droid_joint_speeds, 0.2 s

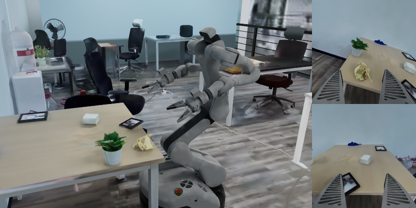R joints -142 3 8 -165 4 -24 7, 219 -246 216, 93 3 -36, 3 -100 -1, 119. L joints 142 -17 -10 -167 -17 31 -10, 208 267 206, 92 1 -39, 14 -95 29, 119. Base. Camera 832 1706 846, -32 -88 -34, -94 34 0

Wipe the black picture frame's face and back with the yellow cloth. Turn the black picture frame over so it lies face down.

[-0.01, -0.09, -0.07, 0.16, -0.18, 0.26, -0.03, 0.01, -0.16, 0.07, -0.22, -0.07, -0.06, 0.34, -0.03, 0.01, 0.000, 0.000, 0.00]
